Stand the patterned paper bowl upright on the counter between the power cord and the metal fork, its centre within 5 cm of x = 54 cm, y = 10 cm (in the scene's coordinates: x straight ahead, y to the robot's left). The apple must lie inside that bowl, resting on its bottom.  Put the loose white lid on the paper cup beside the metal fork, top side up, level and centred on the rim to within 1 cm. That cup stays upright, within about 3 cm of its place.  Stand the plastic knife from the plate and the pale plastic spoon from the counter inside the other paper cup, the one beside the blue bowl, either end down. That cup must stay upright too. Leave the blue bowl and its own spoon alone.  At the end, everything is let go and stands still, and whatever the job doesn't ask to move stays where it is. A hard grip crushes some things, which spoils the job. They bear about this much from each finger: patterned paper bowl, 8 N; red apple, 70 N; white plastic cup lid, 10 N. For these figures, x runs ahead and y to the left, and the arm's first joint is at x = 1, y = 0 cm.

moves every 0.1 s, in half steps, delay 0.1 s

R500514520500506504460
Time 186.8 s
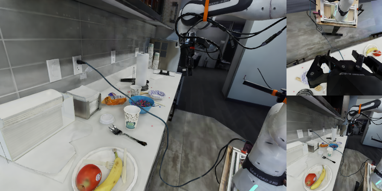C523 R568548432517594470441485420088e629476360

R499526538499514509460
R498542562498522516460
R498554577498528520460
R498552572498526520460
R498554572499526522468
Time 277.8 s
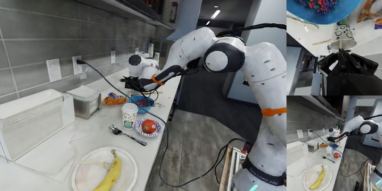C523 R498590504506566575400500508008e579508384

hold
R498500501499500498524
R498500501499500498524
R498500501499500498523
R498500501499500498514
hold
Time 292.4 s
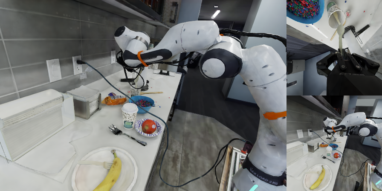C523 R506557497540565565431475568015e574510379

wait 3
R499522498
R498542496
R498560496
R496572495
R496576495
R496576495
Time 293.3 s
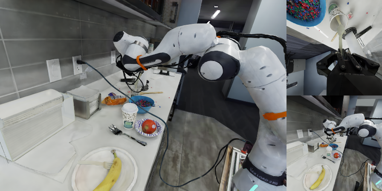C523 R505564496541565564431476568015e572512379

R496574495
R498570494
R498566494502498506490
R498560494501498506490
R498552494
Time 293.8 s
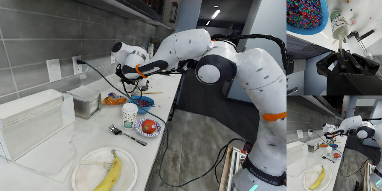C523 R505576496541564564431476568015e571515379

R498536496
R498530496
R498526496
R498528494
R498530494
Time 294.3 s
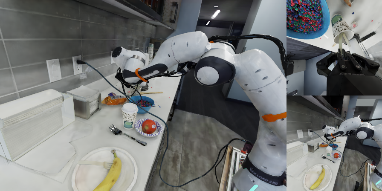C523 R504581495541564564431476568015e570516379

R498532494
R498532494
R498528496
R498520496
R498514496
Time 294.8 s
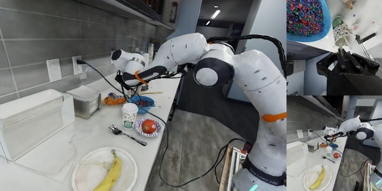C523 R504585495541564564431476568015e569517379

R498512496
R498510496
R499510498
R503508497
R505504496
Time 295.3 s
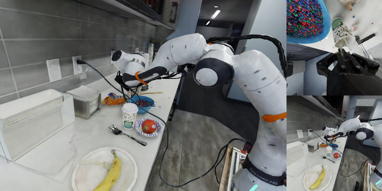C523 R504586495540565565431475568015e569517379

R505500496
R504496494
R502494495
R500496496
hold
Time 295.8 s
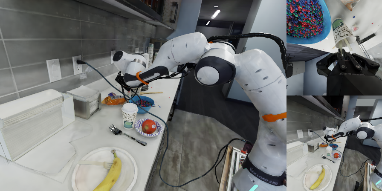C523 R504586495539565565431474568015e570516378

hold
hold
hold
hold
hold
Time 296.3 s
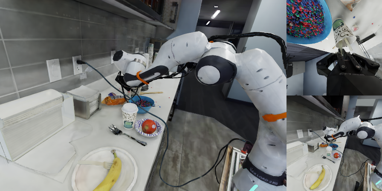C523 R504586494539565565431474568015e570515378

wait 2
R499500503502500499517
R499500503502500499517
R499500503500500500517
R499502503500500500508
hold
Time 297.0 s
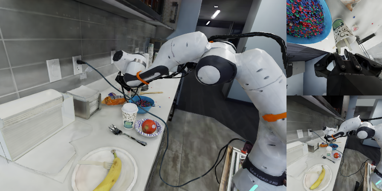C523 R504586494539565565431474567031e570515378

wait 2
R489480485
R480460469
R468422451
R465388432
R469368433
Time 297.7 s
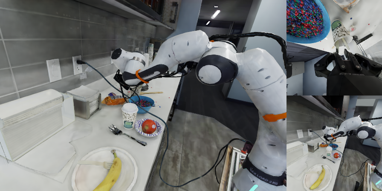C523 R501582492538565566431473567031e570514377

R478362442
R491404463496500495500
R500448480496500495500
R506484489495500493500
R507500491495500493500
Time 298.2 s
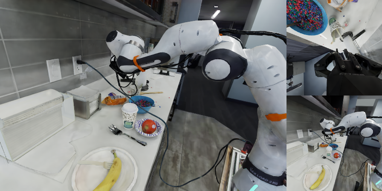C523 R496562484537565567431471567031e572510373

R505502491495500493500
R505502491495500493500
R503500492496500495500
R499500494
R496498495
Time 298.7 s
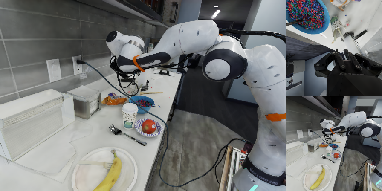C523 R498563484539565566431474567031e572510373

R495498498
R496498500
hold
hold
hold
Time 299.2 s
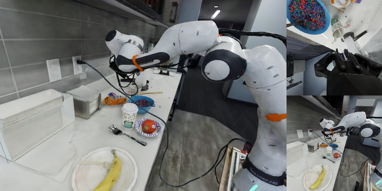C523 R497563483539565565431475567031e571511373

hold
hold
hold
hold
hold
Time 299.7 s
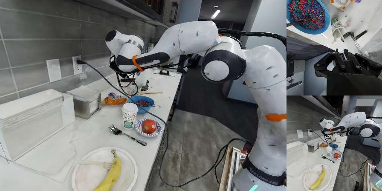C523 R497562483539565565431474567031e571511373

hold
hold
hold
hold
hold
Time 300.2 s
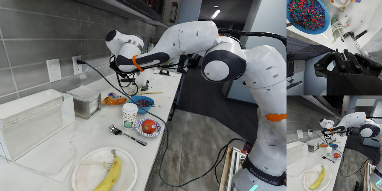C523 R497562483539565565431474567031e571511373

hold
hold
hold
hold
hold
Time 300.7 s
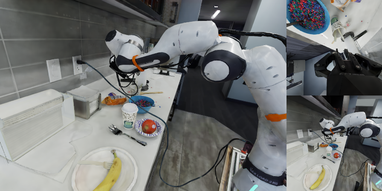C523 R497562483539565565431474567031e571511373

hold
hold
hold
hold
hold
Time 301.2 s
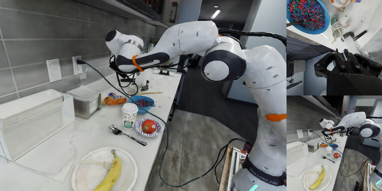C523 R497562483539565565431474567031e571511373

done
